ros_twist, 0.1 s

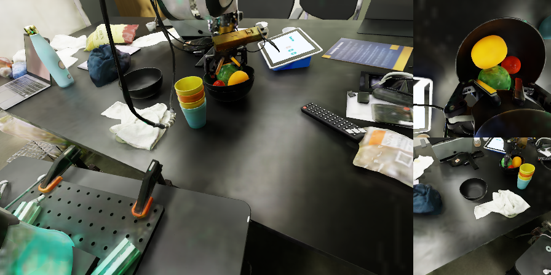R 676 -102 41, -1 0 -100, -59 81 0, 78. Camera 43 -297 425, 63 32 -71, 33 -94 -13

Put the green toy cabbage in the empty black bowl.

twist: {linear: {x: 0.010, y: 0.009, z: 0.000}, angular: {x: -0.01, y: -0.09, z: -0.09}}
gripper: {position: 0.038}
